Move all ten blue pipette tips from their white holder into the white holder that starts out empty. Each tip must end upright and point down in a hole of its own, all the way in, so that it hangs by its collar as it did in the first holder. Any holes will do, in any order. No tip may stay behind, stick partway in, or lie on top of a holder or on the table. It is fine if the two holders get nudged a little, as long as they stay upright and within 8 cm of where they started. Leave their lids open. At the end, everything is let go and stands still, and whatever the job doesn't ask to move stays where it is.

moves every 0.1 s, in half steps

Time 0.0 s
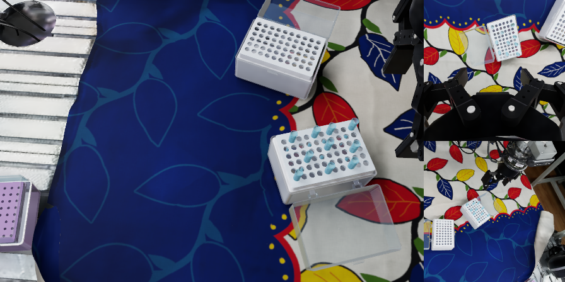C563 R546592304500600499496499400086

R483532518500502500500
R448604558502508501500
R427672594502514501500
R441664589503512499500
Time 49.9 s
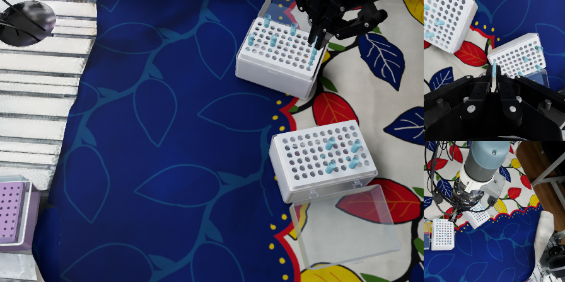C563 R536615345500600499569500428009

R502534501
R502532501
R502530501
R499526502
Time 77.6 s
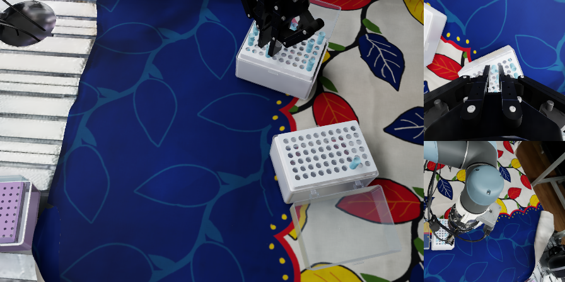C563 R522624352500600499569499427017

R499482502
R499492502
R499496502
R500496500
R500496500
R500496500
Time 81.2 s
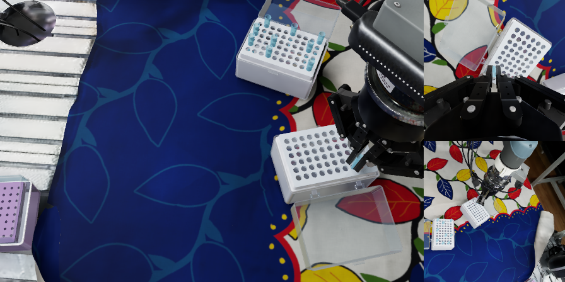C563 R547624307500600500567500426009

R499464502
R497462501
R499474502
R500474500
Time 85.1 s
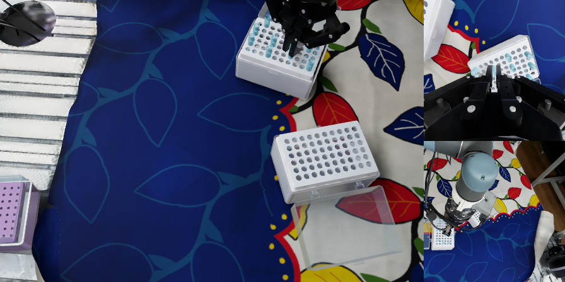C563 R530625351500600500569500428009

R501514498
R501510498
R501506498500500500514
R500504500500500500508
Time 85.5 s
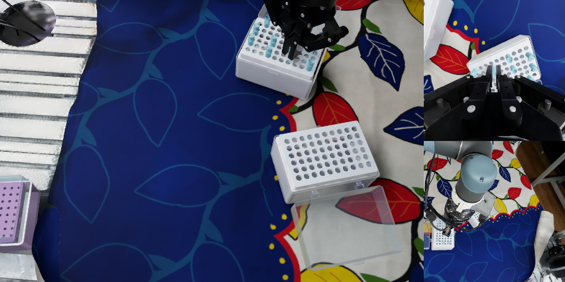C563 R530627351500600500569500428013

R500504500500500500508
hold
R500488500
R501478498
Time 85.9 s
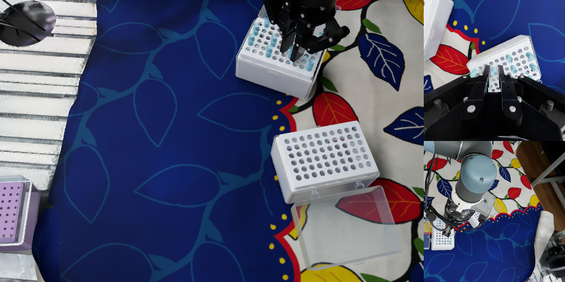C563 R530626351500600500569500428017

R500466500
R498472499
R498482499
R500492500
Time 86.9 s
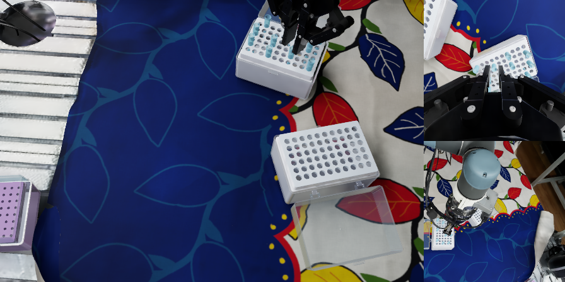C563 R530622351500600500569500428017

R500486500500500500540
R500476500500500500540
R500466500500500500540
R500466500500500500540
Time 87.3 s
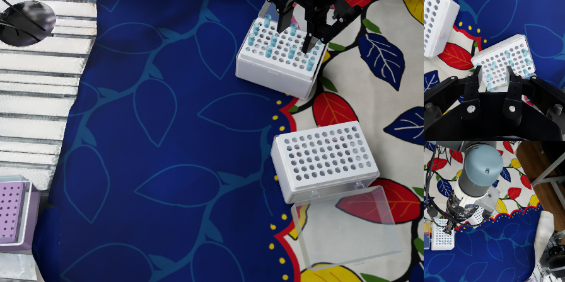C563 R530618351500600500569500428049

R499464502500500500540
R499466502500500500530
R499466502500500500517
R500472500500500500505
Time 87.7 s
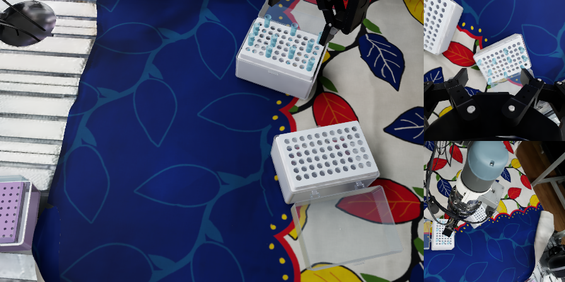C563 R530612351500600500569500428086

R500484500
R500494500
hold
hold
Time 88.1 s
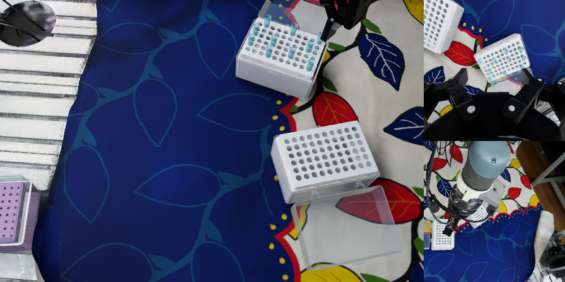C563 R530611351500600500569500428086

hold
hold
hold
hold
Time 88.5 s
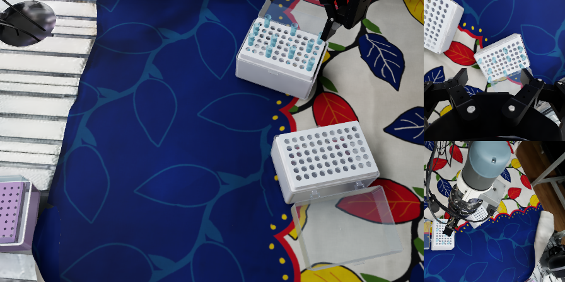C563 R530611351500600500569500428086

hold
hold
hold
hold
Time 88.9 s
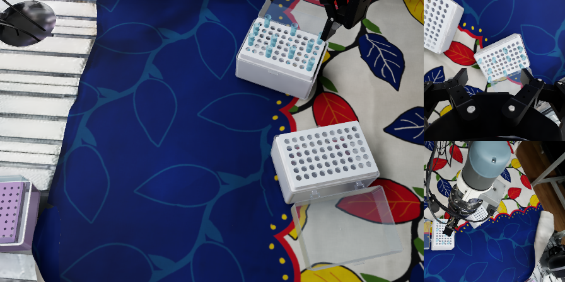C563 R530611351500600500569500428086

hold
hold
hold
hold
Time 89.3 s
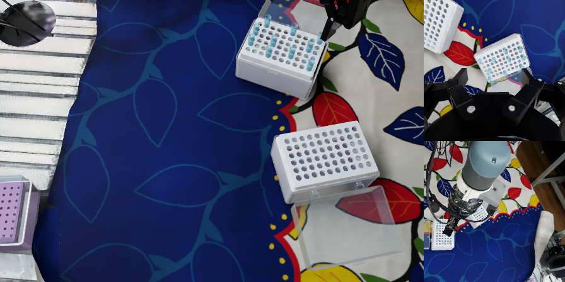C563 R530611351500600500569500428086

done
